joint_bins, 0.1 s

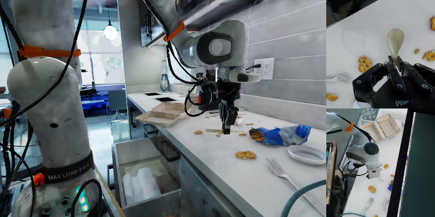R joints -14 3 -5 -136 1 139 21, 475 -156 58, 0 1 -100, 66 75 1, 11. Camera -15 -466 269, 56 80 -22, 81 -58 -4

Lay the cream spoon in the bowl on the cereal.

128 128 128 128 128 128 128 0
